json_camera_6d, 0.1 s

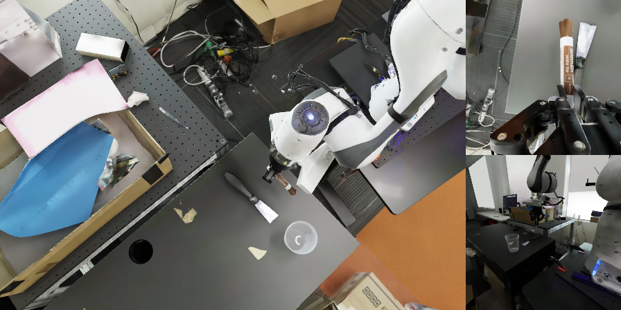R 116 42 988, -8 33 94, -58 75 -32, 16. Camera 1131, 0 -28 -96
{"arm": {"position": [0.116, 0.042, 0.988], "rotation": [0.811, 0.570, -0.131, -0.579, 0.751, -0.317], "gripper": 0.016}}

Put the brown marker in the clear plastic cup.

{"arm": {"position": [0.130, 0.066, 0.931], "rotation": [0.821, 0.563, 0.099, -0.501, 0.793, -0.347], "gripper": 0.000}}
